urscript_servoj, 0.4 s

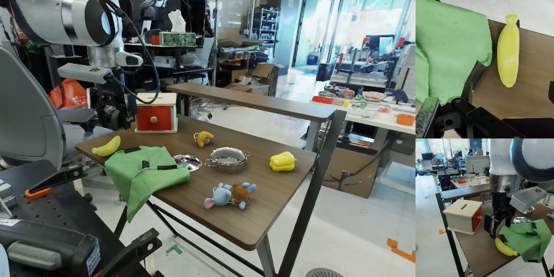R joints 12 32 18 -120 -17 149 19, 498 295 78, -2 1 -100, -39 92 2, 89. Camera 236 -346 325, 65 65 -40, 71 -70 3
servoj([0.2028, 0.5669, 0.3070, -2.0860, -0.3050, 2.6072, 0.3235])
rq_move(0)

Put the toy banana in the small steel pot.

servoj([0.2349, 0.5651, 0.2781, -2.0766, -0.3238, 2.6067, 0.3380])
